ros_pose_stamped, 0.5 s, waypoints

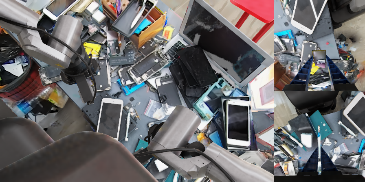R 256 -16 81, 0 0 -100, 22 98 0, 7. L 229 331 72, 1 -3 -100, -93 36 -2, 42. Camera 144 -13 912, 21 21 -95, 71 -70 0
right_pose: {position: {x: 0.2561, y: -0.0158, z: 0.0809}, orientation: {x: 0.109, y: 0.994, z: 0.001, w: 0.001}}
right_gripper: {position: 0.0068}
left_pose: {position: {x: 0.2289, y: 0.3312, z: 0.0724}, orientation: {x: 0.564, y: -0.825, z: 0.014, w: 0.002}}
left_gripper: {position: 0.0422}

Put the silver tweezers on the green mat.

right_pose: {position: {x: 0.2222, y: 0.0068, z: 0.0794}, orientation: {x: -0.074, y: 0.997, z: 0.000, w: 0.000}}
right_gripper: {position: 0.0000}
left_pose: {position: {x: 0.1876, y: 0.2792, z: 0.0708}, orientation: {x: 0.435, y: -0.900, z: 0.003, w: 0.002}}
left_gripper: {position: 0.0252}
